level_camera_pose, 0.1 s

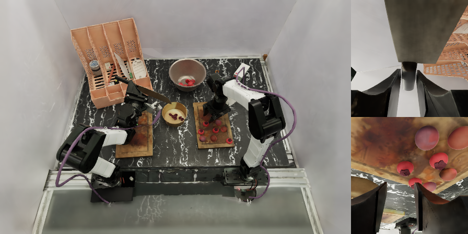R 166 897 492, -1 100 0, 54 0 -84, 42. L -206 742 575, 12 -4 99, -31 95 8, 22. Camera 971, -1 88 48, 100 1 0
R542724373499600500554500416042 L449685394512496599469595508022

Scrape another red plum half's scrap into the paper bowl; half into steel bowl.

R542724372500600499554499416043 L449685394512496599469595508000
